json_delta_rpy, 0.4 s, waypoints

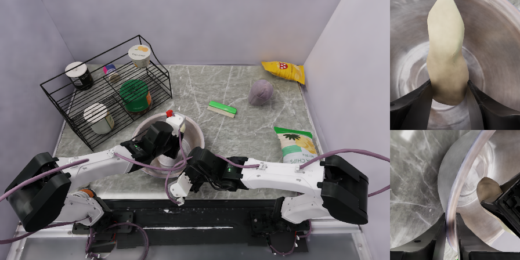R 168 12 101, 24 61 -76, 59 53 61, 15. L 270 68 92, 65 -40 -64, -50 -87 3, 45. Camera -123 8 861, 51 -2 -86, -1 -100 2

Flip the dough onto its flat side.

{"right": {"position": {"x": 0.0, "y": -0.1, "z": 1.0}, "rotation": {"roll": 0.1, "pitch": 0.2, "yaw": 0.1}, "grip": 0.08}, "left": {"position": {"x": 37.7, "y": -18.6, "z": 30.0}, "rotation": {"roll": -9.4, "pitch": -18.9, "yaw": -7.9}, "grip": 0.50}}
